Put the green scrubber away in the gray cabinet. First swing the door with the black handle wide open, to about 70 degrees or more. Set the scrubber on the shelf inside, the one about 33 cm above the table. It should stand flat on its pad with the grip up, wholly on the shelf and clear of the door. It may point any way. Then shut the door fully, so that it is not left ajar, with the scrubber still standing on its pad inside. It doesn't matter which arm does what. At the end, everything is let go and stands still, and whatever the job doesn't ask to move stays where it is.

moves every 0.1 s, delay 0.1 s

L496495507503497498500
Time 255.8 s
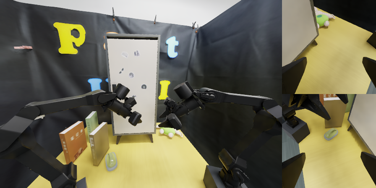C513 R526559350425563519525501597085 L495563364558567546562499422085

L486481525509490494500
L469463546518480490500
L450446556525471486500
L433436555529465484500
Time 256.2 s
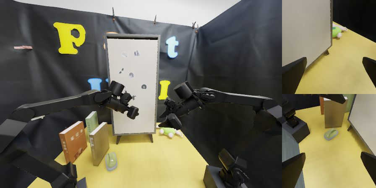C513 R526559350425563519525501597085 L484551379551547572580505440085

L420432543529464484500
L419437526527467486500
L431449512522472489500
L457469503513483493500
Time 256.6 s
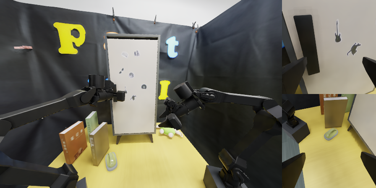C513 R526559350425563519525501597085 L453526392516507599599502484085

L482488500505493497500
L497498500
hold
hold
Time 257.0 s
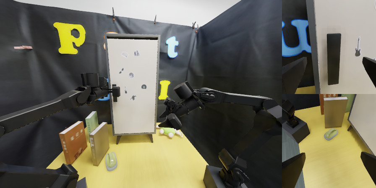C513 R526559350425563519525501597085 L448523392509503600600501491085

hold
L501501505500500500495
L501501509500499500495
L502503512500498500492
L503503513500499500492
L503502513500499500495
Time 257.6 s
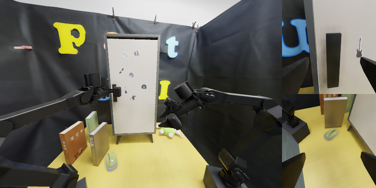C513 R526559350425563519525501597085 L449524396508503600600501492068

L502502513500499500492
L502501512500499500492
L501501513500498500492
L501501513500498500495
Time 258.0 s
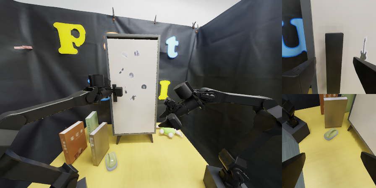C513 R526559350425563519525501597085 L450524401506503600600501494059

L501500513500499500492
R495498502501500501495 L500500512
R489497504502500503495 L501499511500499500500
R486495505502501504492 L501499510
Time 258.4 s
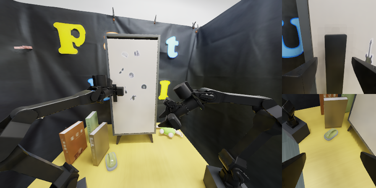C513 R524558350424562519525500597076 L450525406505503600600501495052

R487495504502501504492 L501499509500499500500
R487495504503501504492 L500500505500499500495
R486495504503500504492 L500500501500499500495
R486495505502501504492 L500500500500500500492
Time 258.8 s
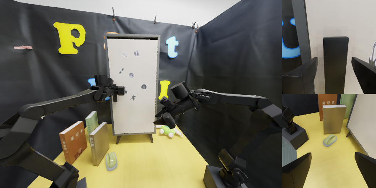C513 R519557352421557523526498597066 L450525409503503600600501497044

R487495505502501504492 L500500500500500500492
R487494504502501505495 L500500500500500500495
R487494505503501505492 L500500500500500500492
R486495504503501504500 L500500500500500500495
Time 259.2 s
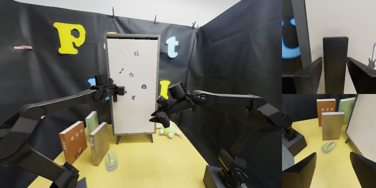C513 R514555354418551525527497596044 L450525409503503600600501497033

R486495504503501504500 L500500500500500500492
R487495505502501504495 L500500500500500500492
R487495505502501505500 L500500500500500500495
R487494504502501505500 L501500495500501500492
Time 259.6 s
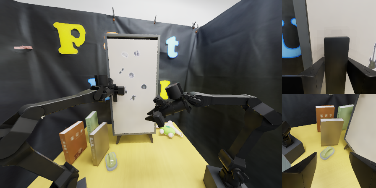C513 R508554356416546527528495596048 L450525409503503600600501497028

R486495504503501505500 L502500489500502500495
R486494504503501505500 L504500486500503500495
R487495504503501505500 L504501486500503500506
R487495504502501504500 L504501486501503500500
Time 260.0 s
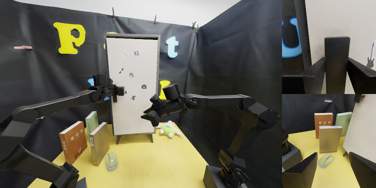C513 R503552357413540530530494595048 L451525405505503600600500495028

R487494504502501505500 L504501486500503500500
R487495504503501505500 L504501487500503501500
R487495505503501505500 L504500487500503500500
R487495504503502505500 L505500487500503500500
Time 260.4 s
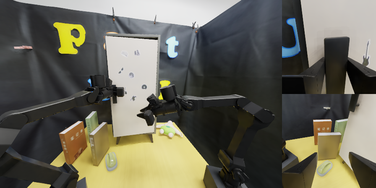C513 R497551359411533532531492595048 L453525399510502599599501490027

R486495504502502506500 L505501487500503500500
R487494504502502506500 L505501486500504500500
R487494504502501506500 L505501487500504500500
R487494503503501506500 L505501487500504500500
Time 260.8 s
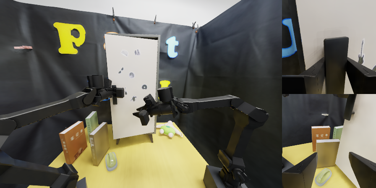C513 R492549360410526535534492594048 L455525394515502599599501485026

R486494504503502506500 L504501487500503500500
R486495504503502506500 L504500487500503500500
R487495504503502507500 L504500487500503500500
R487495503503502507500 L504501488500503500514
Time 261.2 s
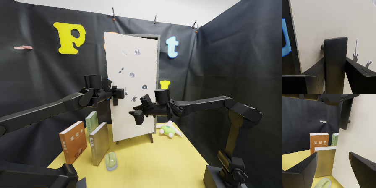C513 R487547361409517538537491593048 L458525389521502598598501479025

R487495503502502507500 L504501488500503500500
R492496502501501505500 L501500492500502500494
R493496502502501505500 L504500493500503500492
R492496503502502505500 L505501493499503501496
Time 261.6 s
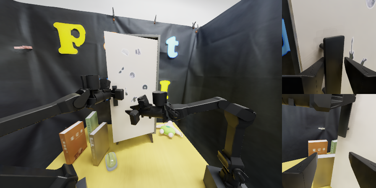C513 R482546362409507540539492592048 L459525385524502597597501476028

R492497502502502505500 L505501492499503501500
R493496502501502506500 L504500493500503500494
R493496502501502506500 L506501493500504500500
R493498502501501505500 L506501494500503500500
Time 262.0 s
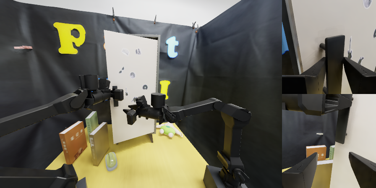C513 R479545363409501542542492590048 L460525382527503596596501473026

R493498502502501505500 L505501494500503500500
R494497501502502505500 L505501495
R495497501501502505500 L504501496500503500500
R496498501501501505500 L504501496
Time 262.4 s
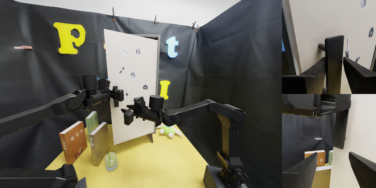C513 R477545364410494544545493589048 L462524380530502595595501470026

R496498501501501505500 L504501496
R496498501501501504500 L504501496500502501500
R496498501501502504500 L504501496
R498498501501501503500 L503501497
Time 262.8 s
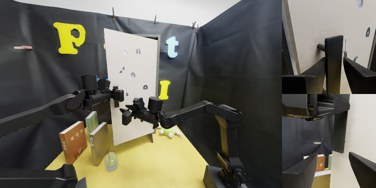C513 R475544364412488545546495589048 L463525379532502595595501468026

R498499501501501504500 L503501497500502500500
R497500501501501505500 L503501497
R496500501501502506500 L503501497499502500500
R497499501501502505500 L503501496499503500500
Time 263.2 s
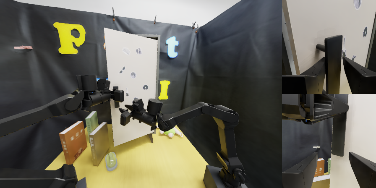C513 R474544365413482546548496588048 L464525377534502594594501466026

R497499501501502506500 L503501496
R497498500501502506500 L504501496
R498500501500502504500 L503501498500501500500
L502501499
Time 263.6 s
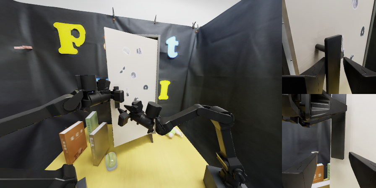C513 R472544365417475549551499586048 L465525376536502593593501464026

hold
hold
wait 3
R497497504
R494495509500501500500
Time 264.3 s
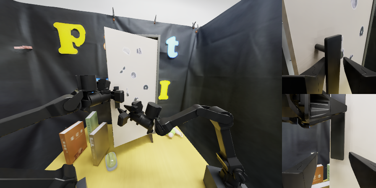C513 R472544365417474549551499586048 L465525376536502593593501464026

R492495511
R492496510500502500500
R491496509
R491495508
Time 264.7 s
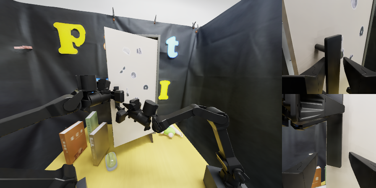C513 R469542369418474551553499585048 L465525376536502593593501464026

R490495508500501500500
R489495507
R490496506500501500500
R492498505
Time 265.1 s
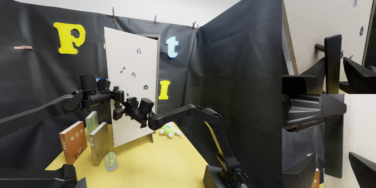C513 R465540372418474552554499584048 L465525376536502593593501464026

R493498505
R493498505500501500500
R496498503500501500495
R499500501500501500495
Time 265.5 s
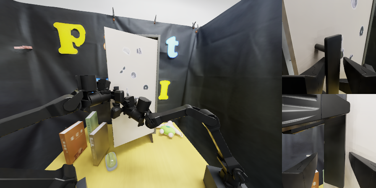C513 R462539374419474553555499584046 L465525376536502593593501464026

R500500500500500500494
R500500500500500500494
R500500500500500500494
R500500500500500500494
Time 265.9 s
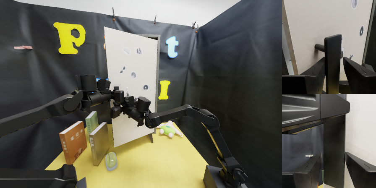C513 R462539375419474553555499583033 L465525376536502593593501464026

R500500500500500500494
R500500500500500500494
R500500500500500500494
R500500500500500500495
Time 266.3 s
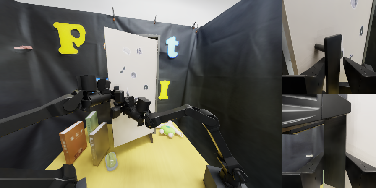C513 R462539374419474553555499584028 L465525376536502593593501464026

R500500500500500500495
R500500500500500500507
hold
hold
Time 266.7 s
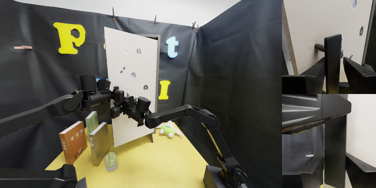C513 R462539374419474553555499584027 L465525376536502593593501463026

hold
L499499500500500500505
L500500500500500500505
hold
hold
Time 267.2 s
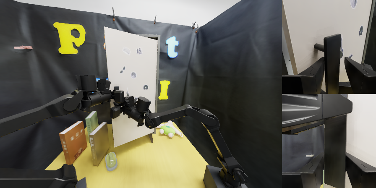C513 R462539374419474553555499584027 L466525376537502593593501463029

hold
hold
L497499495500501500500
L495499489500502500500
L494498486500502500500
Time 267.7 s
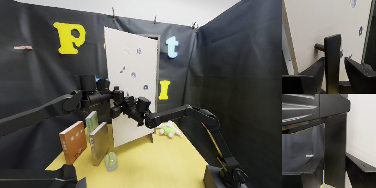C513 R462539374419474553555499584027 L465525375537502593593501463029

L495499487500503500500
L495499487
L494499486500503500500
L493503488499503501500
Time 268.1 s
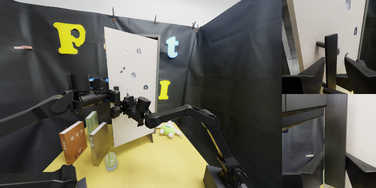C513 R462539374419474553555499584027 L462524368541502591591501459030

L492506490498503502500
R503501495500499500500 L493508490497504503500
R507501490 L494510491496504503500
R508502488500498499500 L494510491497504503500
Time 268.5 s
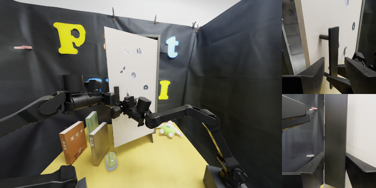C513 R462539373419474552554499584027 L460527365545507589589502455030

R509502488 L494510491497503502500
R509501488500498500500 L494511491496503502500
R509502489 L495510490496504502500
R510501489500498500500 L495510490496504502500
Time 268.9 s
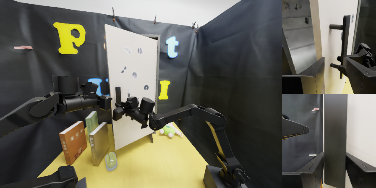C513 R467539368417474550552499586028 L457531361549514586587502450030

R510501489 L495510490496503502500
R510501490500498499500 L496509489497503501500
R510501489 L496509489497503501500
R511501489500498500500 L498505493498502500524
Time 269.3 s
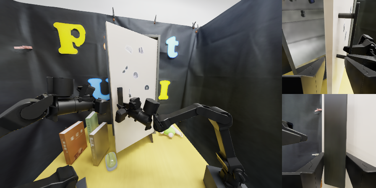C513 R471539364416475548549499587028 L455534356552518583585500447030

R511501489 L499502498499501500524
R511501489500499500500 L500500500500500500512
R510501490500499500500
R511501490501498500500
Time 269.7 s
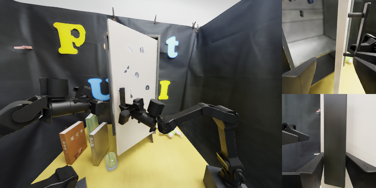C513 R475539360415474546548500588028 L454534355553517583584500446054

R512501490
R512501490500498500500
R511501491
R511501491500498499500 L502504504498499500500
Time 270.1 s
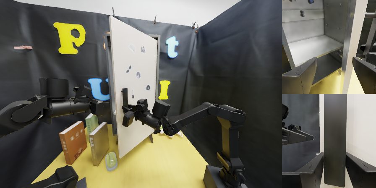C513 R480539356414474544546500589028 L454534355553517583584500446054

R512501491 L503508508495499500500
R513500491500498500500 L504511510494498499500
R512501491 L504511509495498499500
R512500491500498500500 L504511509495497499500
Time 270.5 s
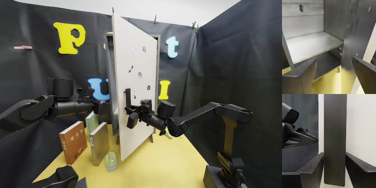C513 R485539353413474542543500590028 L455538358552522583585496448054

R513501491 L502511509494497499500
R513501492 L503511509494498500500
R513501492501499500500 L502511509495497500500
R513501492501498500500 L503512508495497499500
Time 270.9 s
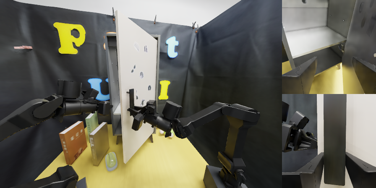C513 R490539350412474541542500591029 L457542361549528582587492451054

R513500492 L503512509494497499500
R513501493500498500500 L503512509494498500500
R513501493 L502512508495498500500
R514501494500498500500 L502512508495497499500
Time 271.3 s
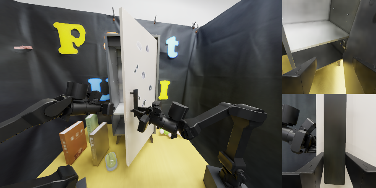C513 R495539347411474538540500592028 L458547365546535582589488455054

R514501493 L503512508495497499500
R514501494 L502511507495497499500
R513501494500498499500 L502512507495497500500
R513501494 L501513508494496500500
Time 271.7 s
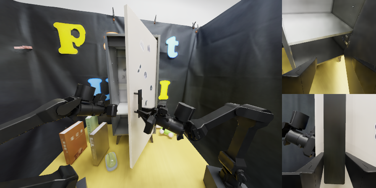C513 R501539345411474537538500592028 L459553369543542580590484460054

R514501494 L501513507495496500500
R514501494500498500500 L501513507495497499500
R514501495501496500500 L502514507495497500500
R514501495501496500500 L501514507495497500500
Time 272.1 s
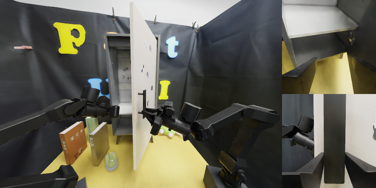C513 R506539343410474534536500593028 L460558371540547579592481465054

R514501495500496500500 L502513506495497500500
R514500495500496500500 L501513506495496499500
R514500495500495500500 L501513506495496500500
R514501496500495500500 L500514505495496500500
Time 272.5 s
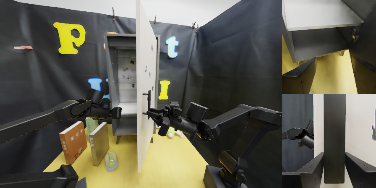C513 R512539341408474530531500595028 L460564374536552577593478471054

R514501495500494500500 L500513505495497500500
R509502496500496500500 L500509503497498500500
R508500497500497500500 L500508503497498500500
R509501497500496500500 L500509503497497500500
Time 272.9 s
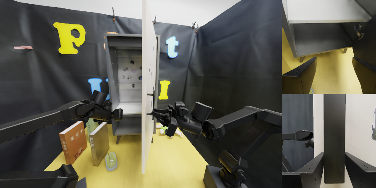C513 R516539341407474525526500597028 L460568375534556575594477475054

R510501497500496500500 L501509504497497500500
R509501497500496500500 L500509503497498500500
R508502497500496499500 L500508503497498500500
R507501497500497500500 L500507503497498500500
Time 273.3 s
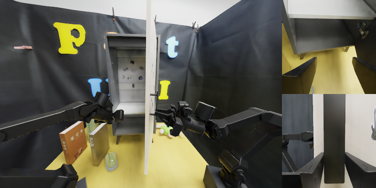C513 R520539340406474521521500598028 L460571376531560574595476480054

R505501498 L500505502
R505501498500497500500 L500505501499498500500
R506501498500497500500 L500505501498498500500
R505501498 L500505502
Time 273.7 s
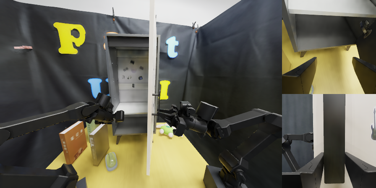C513 R522539340405473518519501598028 L460573377530561573595476482054

R504501498500498499500 L499505502498499500500
R504501498 L500504502
R505501498500497500500 L500504501499499500500
R503501498 L500503500
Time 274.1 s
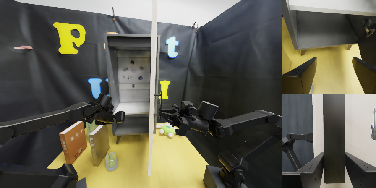C513 R524539340405474517517501599028 L460575377529563572596475484054

R503502498 L500503501499499500500
R503501498500498500500 L500504501499498500500
R504501498 L500505501
R504501498500498499500 L500504501498499500500
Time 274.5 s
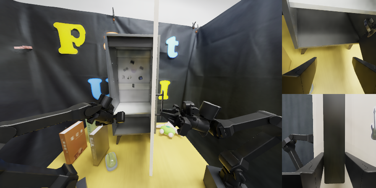C513 R525539340405473515515501599028 L460576378528564572596475486054

R504501498501498499500 L499504502
R504501498501497500500 L500504501498499500500
R504502498 L500504501
R502501498
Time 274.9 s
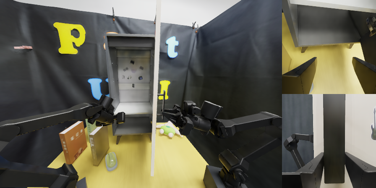C513 R527539340404473512513501599028 L460578378527566571596475487054

R500501498
R500501498
R500501498
R500502499
R500502499
R500501498
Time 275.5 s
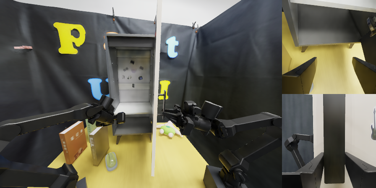C513 R527539340404473512513501599028 L460578378526566571596475488054

R499501498
R499501498
L499507501498497500500
L498526505492492501500
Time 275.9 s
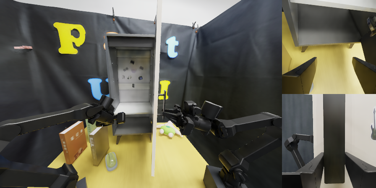C513 R527539340404473513513501599028 L460579378526566570596475489054

L495549507485486502500
L490568506480480503500
L484580501478475505500
L478583493479473507500
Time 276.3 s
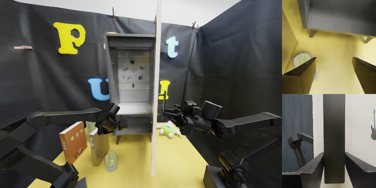C513 R527539340404473513513501599028 L456604380506583556596480520054

L473577486482473509500
L472565481485476510500
L476548482490481509500
L484528488494488506500
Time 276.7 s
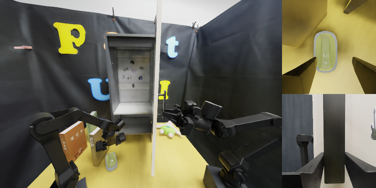C513 R527539340404473513513501599028 L447628373482591536586497550054

L493511495498495502500
L499502500
hold
hold
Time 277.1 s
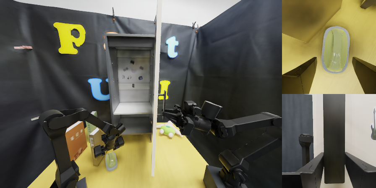C513 R527539340404473513513501599028 L444633371476592532583502556054

hold
L501504503
L502509505
L501513505
L501513505
